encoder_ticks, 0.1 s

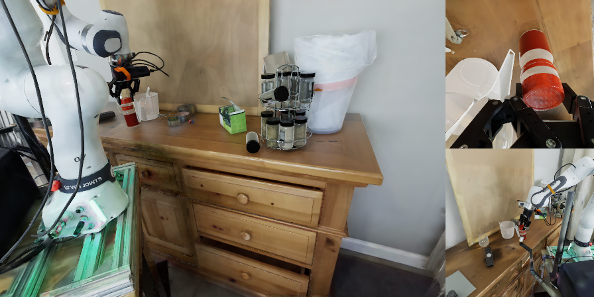R joints 58 -13 19 -150 33 150 -63, 92 476 135, -15 32 -94, -92 -40 1, 53. Camera 201 -579 352, 26 85 -46, 94 -33 -8
2706,1903,2263,343,2428,3752,1332,53

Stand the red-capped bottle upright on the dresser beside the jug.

2714,1915,2267,336,2439,3776,1315,12
